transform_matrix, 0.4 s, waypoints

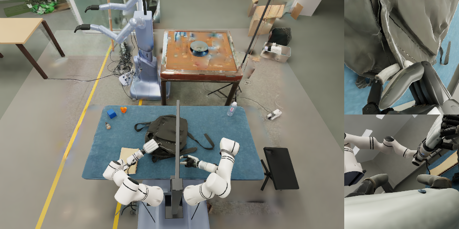R 247 -52 149, -13 96 23, 71 25 -66, 49, tips 5 94 127, -4 138 140, -16 83 83, -30 82 72, -46 85 63. L 408 117 94, 24 -55 -80, 31 -73 61, 5, tips 14 95 112, 38 111 138, 36 81 84, 45 81 67, 59 83 57. Camera -191 20 1399, 57 -2 -82, -2 -100 0
right matrix: 0.696 0.705 -0.133 0.247 -0.072 0.253 0.965 -0.052 0.714 -0.662 0.227 0.149; gripper: 0.049; thumb: 0.005 0.094 0.127; index: -0.004 0.138 0.140; middle: -0.016 0.083 0.083; ring: -0.030 0.082 0.072; little: -0.046 0.085 0.063
left matrix: 0.918 0.314 0.241 0.408 0.396 -0.732 -0.555 0.117 0.003 0.605 -0.796 0.094; gripper: 0.005; thumb: 0.014 0.095 0.112; index: 0.038 0.111 0.138; middle: 0.036 0.081 0.084; ring: 0.045 0.081 0.067; little: 0.059 0.083 0.057

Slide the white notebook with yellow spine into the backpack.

right matrix: 0.269 0.890 -0.369 0.233 0.118 0.349 0.930 -0.027 0.956 -0.294 -0.011 0.139; gripper: 0.063; thumb: 0.004 0.093 0.129; index: -0.004 0.140 0.140
left matrix: 0.921 0.305 0.242 0.402 0.389 -0.726 -0.567 0.113 0.003 0.616 -0.787 0.090; gripper: 0.064; thumb: 0.021 0.085 0.131; index: 0.036 0.131 0.144
